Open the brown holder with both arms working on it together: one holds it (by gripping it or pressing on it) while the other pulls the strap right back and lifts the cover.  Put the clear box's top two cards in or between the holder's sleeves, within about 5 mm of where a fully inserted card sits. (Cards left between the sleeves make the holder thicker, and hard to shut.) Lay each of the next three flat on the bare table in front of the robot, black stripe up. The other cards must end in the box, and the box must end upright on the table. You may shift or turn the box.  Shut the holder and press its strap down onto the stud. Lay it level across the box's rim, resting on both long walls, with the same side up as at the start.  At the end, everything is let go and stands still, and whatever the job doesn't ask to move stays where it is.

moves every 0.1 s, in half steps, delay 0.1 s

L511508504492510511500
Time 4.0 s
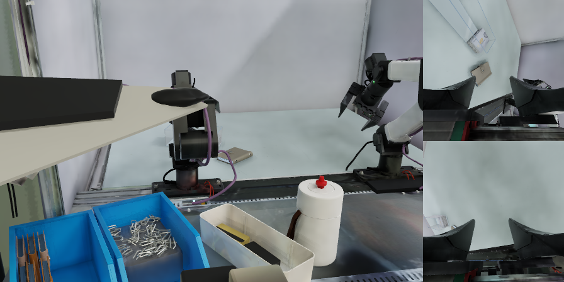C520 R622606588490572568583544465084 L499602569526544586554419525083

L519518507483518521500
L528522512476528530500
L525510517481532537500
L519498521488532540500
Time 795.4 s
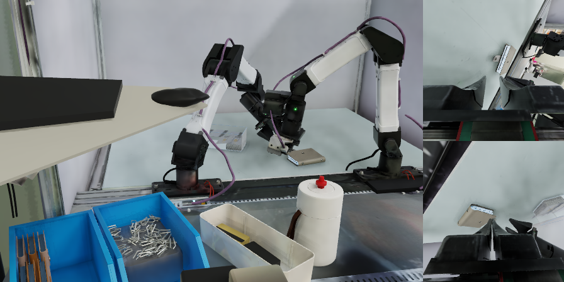C520 R565625563493597523413483546000 L563626588568566467551426456031

R502504500 L500504500
R502504500 L500504500
R502506500 L500504500
R502506500
R530498496502512498500
R558492494503522495500
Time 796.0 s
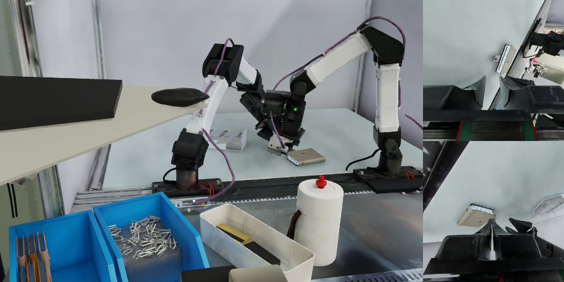C520 R565625563493597524413482547000 L563626588568566467550426456031

R584492484505534495500
R603492473507540495500
R606490464508544497500
R605492460507544495500
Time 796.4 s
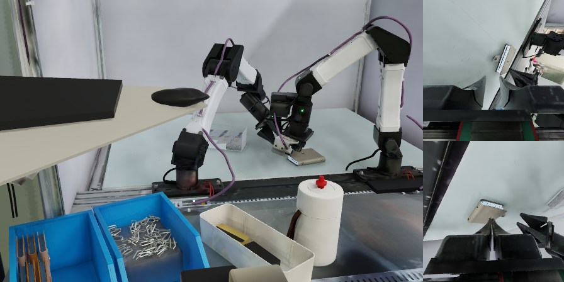C520 R574625561498596527420482557000 L563626588568566467550426456031

R604502464507542495500
R604510466507536495500
R579538476506526497500
R555560486504518497500
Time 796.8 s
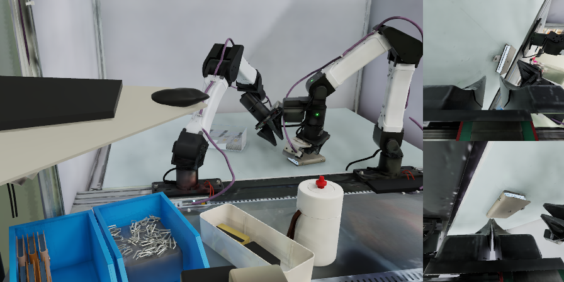C520 R587626556504595529430482569000 L563626588568566467550426456031

R527552494502510500500
R508534499502506502500 L498504498
R497516510
R497508521
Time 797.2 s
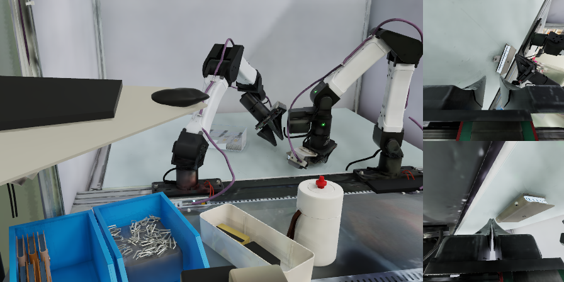C520 R591632554507595530433482572000 L563626588568566467550426456031

R500508530
R500506538
R498504541
R492502540
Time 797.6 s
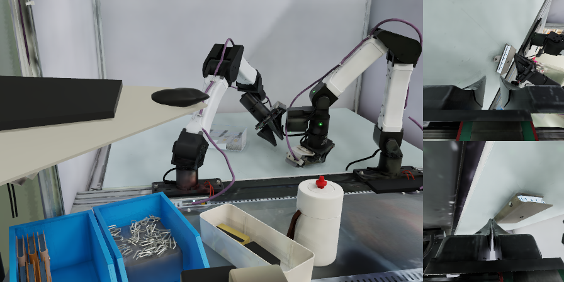C520 R591633558507595530436481574000 L563626588568566467550426456031

R488500540
R482498541
R480498541501494504500
R478498542503494504500
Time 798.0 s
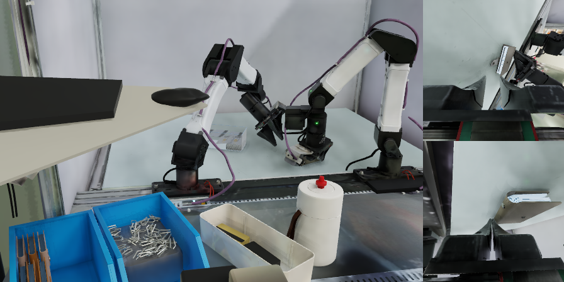C520 R591633563509595529436483575000 L563626588567566467551426456031

R480498531503494504500
R483498521502494502500
R487480508
R490464501
